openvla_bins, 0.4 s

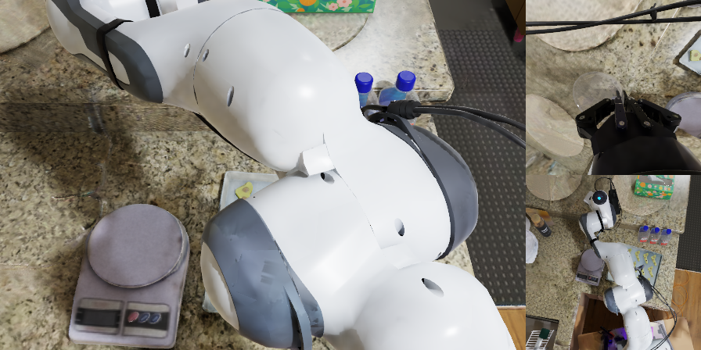R -195 -188 949, -13 36 92, 36 89 -29, 8. Camera 812, 2 -60 -80

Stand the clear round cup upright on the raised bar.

128 131 132 121 130 127 24
